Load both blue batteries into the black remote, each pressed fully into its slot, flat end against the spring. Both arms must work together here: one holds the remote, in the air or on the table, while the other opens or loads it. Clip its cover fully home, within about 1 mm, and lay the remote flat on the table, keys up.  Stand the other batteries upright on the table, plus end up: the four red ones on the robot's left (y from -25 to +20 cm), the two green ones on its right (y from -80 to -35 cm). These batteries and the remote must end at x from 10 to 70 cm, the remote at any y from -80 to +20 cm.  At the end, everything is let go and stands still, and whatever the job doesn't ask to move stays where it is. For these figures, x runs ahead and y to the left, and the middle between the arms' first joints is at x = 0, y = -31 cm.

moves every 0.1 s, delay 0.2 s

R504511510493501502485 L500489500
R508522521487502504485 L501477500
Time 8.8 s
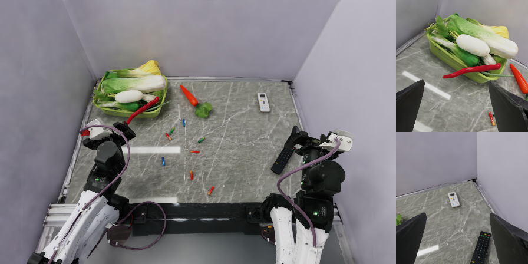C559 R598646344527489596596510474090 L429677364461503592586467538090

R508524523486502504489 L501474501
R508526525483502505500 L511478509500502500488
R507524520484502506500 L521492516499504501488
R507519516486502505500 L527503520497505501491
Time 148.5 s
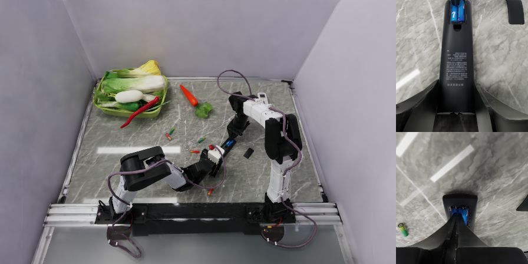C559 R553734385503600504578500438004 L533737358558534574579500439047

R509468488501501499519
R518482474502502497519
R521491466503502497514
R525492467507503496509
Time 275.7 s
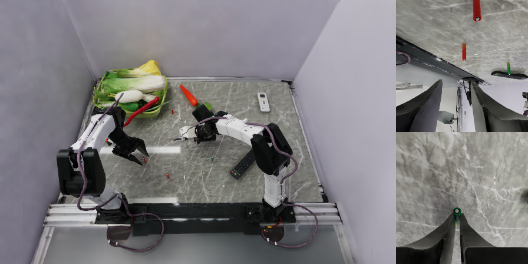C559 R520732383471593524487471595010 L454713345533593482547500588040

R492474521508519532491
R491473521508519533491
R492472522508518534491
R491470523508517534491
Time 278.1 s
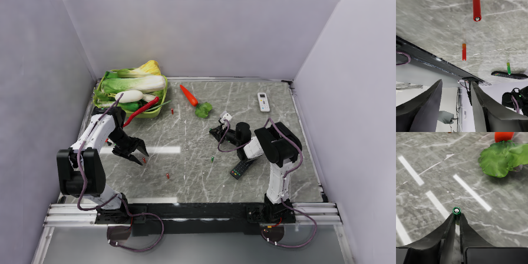C559 R525731395423521561562501578010 L454713345533593482547500588040

R501495507504501505491
R502495506504501504491
R502495506503501504491
R502495505502501503491
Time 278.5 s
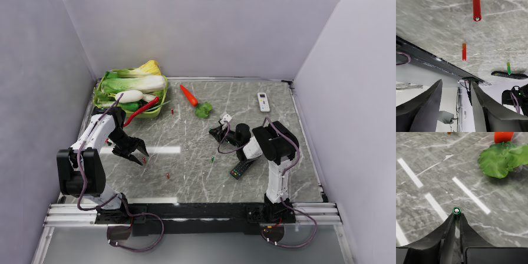C559 R525732396423518561562499578010 L454713345533593482547500588040

R503495505501501503491
R503495505501501503491
R503495505501501503491
R502495505501501503491
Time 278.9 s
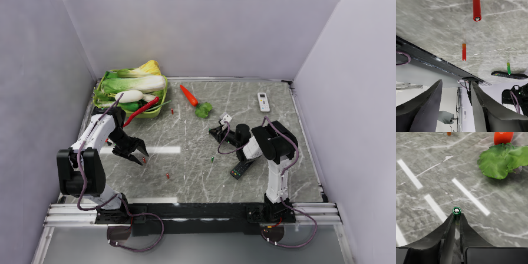C559 R525732396423517561562499578010 L454713345533593482547500588040

R501495504
R500495503
R499495502
R499495502
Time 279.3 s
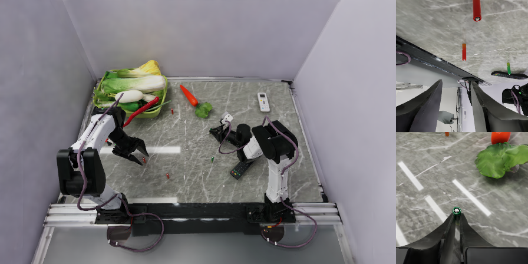C559 R526732396423516562563501578010 L454713345533593482547500588040

R499496502
R499497502
R499497502
R499498502
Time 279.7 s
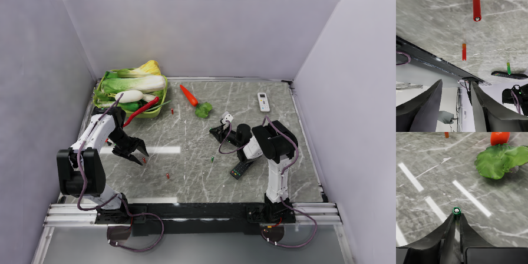C559 R526732397423516562563501578010 L453713345533593482547500588040

R499498501
R499498501
R499498501
R499498501
R500498501
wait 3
R500499500501500500516
R500499500501500500516
R500499500501500500514
hold
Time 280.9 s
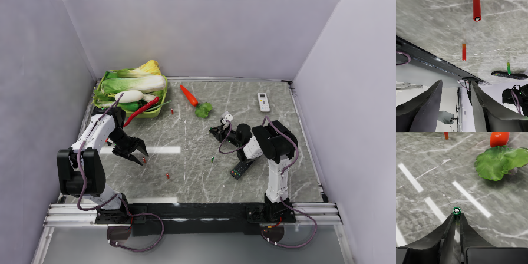C559 R526731397423515562563501578017 L453713345533593482547500588040

hold
hold
hold
R500501500499500499516
R500501500499500499516
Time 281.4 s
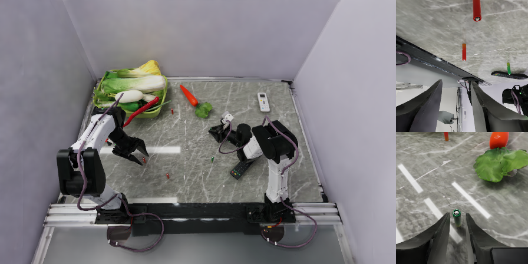C559 R526731397423514562563500578024 L453713345533593482547500588040

R500501500499500499511
hold
hold
hold
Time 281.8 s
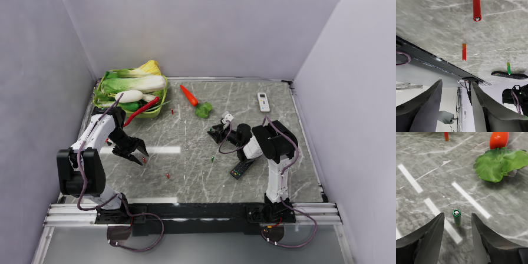C559 R526731397423514562563500578040 L453713345533593482547500588040

R504488497
R507474494
R510461492
R513456489
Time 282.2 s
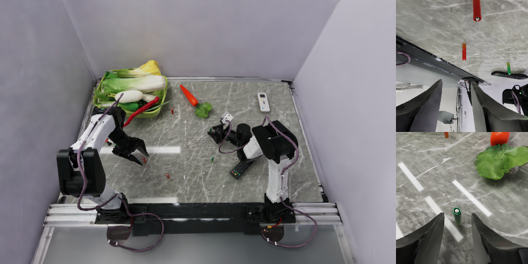C559 R526730397423516562563501578040 L453713345533593482547500588040

R511477487
R508502487495499498500
R505519488492499498500
R505524490492499497500
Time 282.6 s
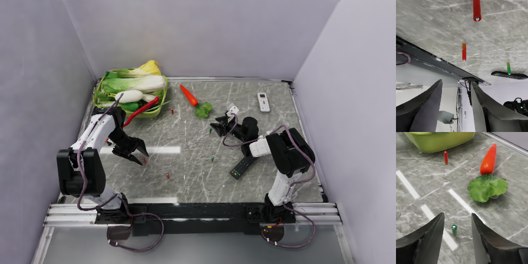C559 R528712397423509563563496577040 L453713345533593482547500588040

R504520491494500498500
R504517492495500498500
R503515494496500499500
R502510497
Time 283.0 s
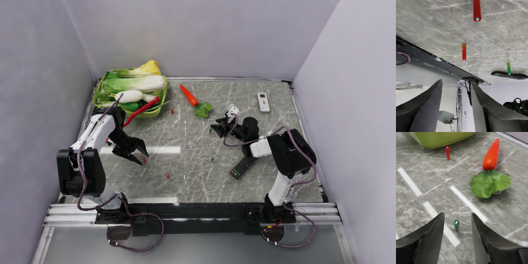C559 R528715395423512562563498578040 L453713345533593482547500588040

R501505499
hold
R499498500
R499497501
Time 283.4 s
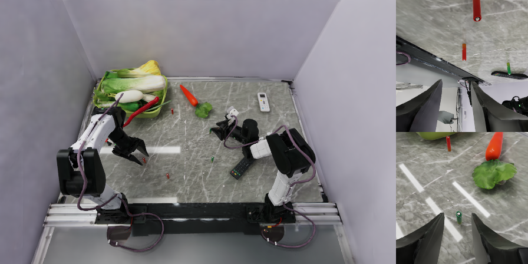C559 R529719394423515562563501578040 L453713345533593482547500588040

R499497501
R499497501
R499497501
R499497501
R500497501
R500497501
R500498501
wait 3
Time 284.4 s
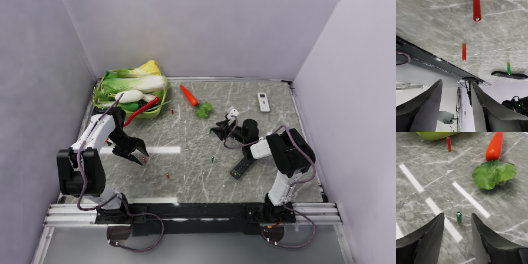C559 R529718394423515562563500578040 L453713345533593482547500588040

hold
hold
hold
hold
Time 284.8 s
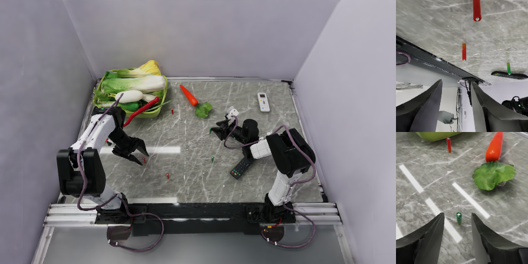C559 R529718394423514562563500578040 L453713345533593482547500588040

hold
hold
hold
hold
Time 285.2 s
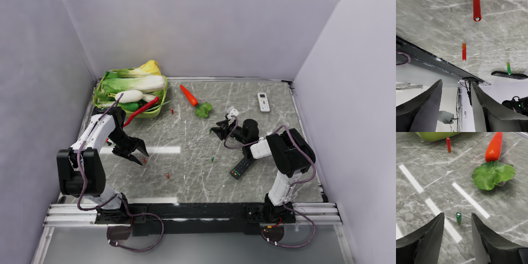C559 R529718394423514562563500578040 L453713345533593482547500588040

hold
hold
hold
hold
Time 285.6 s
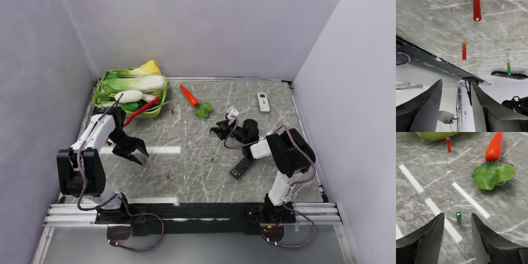C559 R529718394423515562563500578040 L453713345533593482547500588040

done
